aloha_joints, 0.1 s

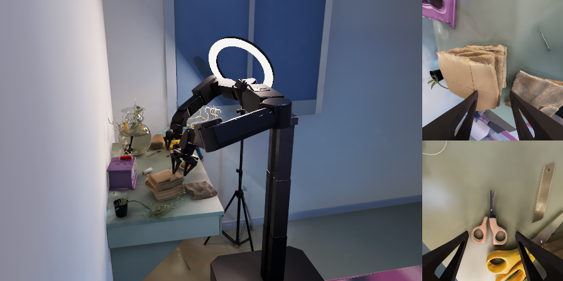R joints -69 73 98 -100 -69 19 42, 482 -347 17, 22 27 -94, 78 -63 0, 87. L joints 88 -32 -111 117 60 24 -79, 520 120 91, 37 15 -92, -85 -33 -40, 57. Torso joints 20. Base. Camera 722 1663 807, -20 -92 -34, -98 22 0
[1.535, -0.552, -1.945, 2.038, 1.040, 0.421, -1.381, 0.57, -1.211, 1.280, 1.708, -1.739, -1.201, 0.337, 0.734, 0.87, 0.020, 0.000, 0.000, 0.000]

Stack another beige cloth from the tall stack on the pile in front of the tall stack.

[1.539, -0.541, -1.953, 2.033, 1.042, 0.445, -1.378, 0.58, -1.205, 1.277, 1.710, -1.733, -1.196, 0.336, 0.725, 0.88, 0.020, 0.000, 0.000, 0.000]
